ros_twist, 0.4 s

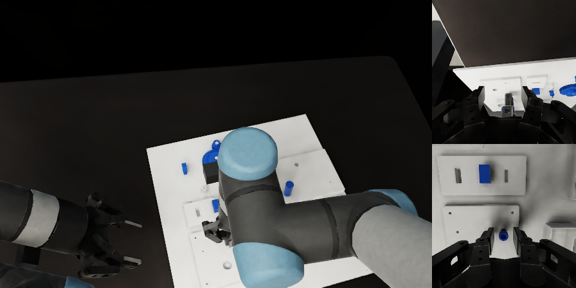R 433 -57 41, 0 0 -100, 24 -97 0, 27. L 402 130 98, 5 -67 -74, 100 7 0, 51. Camera 153 -10 755, 57 -1 -82, -2 -100 0

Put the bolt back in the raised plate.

right_twist: {linear: {x: 0.000, y: 0.001, z: -0.001}, angular: {x: 0.01, y: 0.00, z: 0.00}}
right_gripper: {position: 0.000}
left_twist: {linear: {x: 0.000, y: 0.000, z: 0.000}, angular: {x: 0.00, y: 0.00, z: 0.00}}
left_gripper: {position: 0.052}
